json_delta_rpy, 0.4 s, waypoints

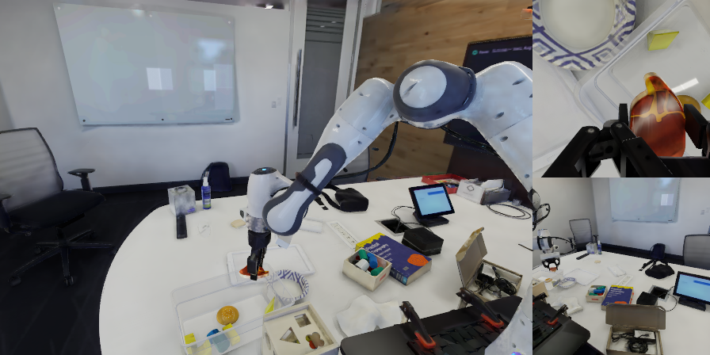R 483 413 140, 0 3 -100, -85 53 2, 54. Camera -165 592 720, 89 -28 -36, -28 -96 3

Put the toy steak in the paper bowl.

{"arm": {"position": {"x": 33.8, "y": -145.4, "z": 11.0}, "rotation": {"roll": 0.0, "pitch": -1.2, "yaw": 6.7}, "grip": 0.16}}
